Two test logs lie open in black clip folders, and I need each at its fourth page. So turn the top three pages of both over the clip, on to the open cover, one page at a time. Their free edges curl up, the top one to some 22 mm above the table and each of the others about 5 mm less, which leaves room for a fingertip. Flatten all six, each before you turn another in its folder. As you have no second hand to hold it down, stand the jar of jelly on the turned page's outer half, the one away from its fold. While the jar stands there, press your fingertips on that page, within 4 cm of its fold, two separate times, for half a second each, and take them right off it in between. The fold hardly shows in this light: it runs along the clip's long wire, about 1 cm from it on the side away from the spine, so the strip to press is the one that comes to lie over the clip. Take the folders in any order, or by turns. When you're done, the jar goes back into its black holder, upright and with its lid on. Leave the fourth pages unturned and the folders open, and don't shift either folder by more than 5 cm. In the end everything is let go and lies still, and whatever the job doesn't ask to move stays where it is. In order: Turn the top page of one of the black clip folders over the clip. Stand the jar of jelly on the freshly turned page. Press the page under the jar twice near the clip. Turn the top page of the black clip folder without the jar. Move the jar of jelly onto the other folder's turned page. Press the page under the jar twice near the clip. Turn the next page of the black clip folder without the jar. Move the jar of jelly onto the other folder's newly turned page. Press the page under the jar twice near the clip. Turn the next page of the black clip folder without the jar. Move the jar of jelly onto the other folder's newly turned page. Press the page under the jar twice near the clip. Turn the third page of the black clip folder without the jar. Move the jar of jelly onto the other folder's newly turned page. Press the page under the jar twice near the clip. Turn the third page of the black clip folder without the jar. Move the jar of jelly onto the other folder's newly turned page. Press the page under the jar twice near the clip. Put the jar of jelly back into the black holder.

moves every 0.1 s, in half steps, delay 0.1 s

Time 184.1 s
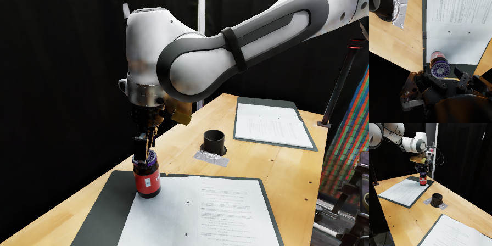C530 R474588352488599502492501400086e599498338

R621516485499500502460
R625524483499502502468
R620534482499502502460
R615540483499502502460
R599552484499502502460
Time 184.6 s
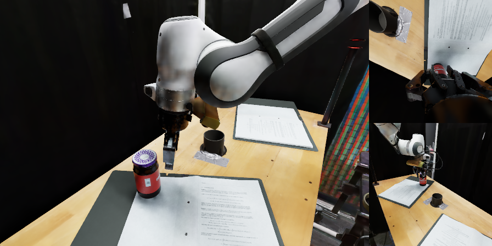C530 R490593353489599502493501400043e606483340

R584562484498502503462
R562572485499502504471
R544576486499502504480
R527554488502502504489
R513552490502502504500
